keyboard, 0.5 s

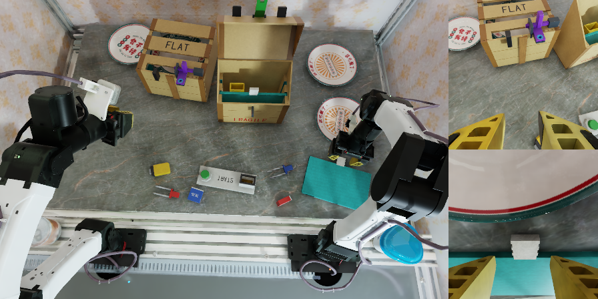R 360 816 241, -7 97 -23, 95 0 -31, 50. L -253 594 292, 31 67 68, 92 -4 -38, 30. Camera 844, -1 95 32, 100 1 0

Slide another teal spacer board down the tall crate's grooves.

R> s3 k1
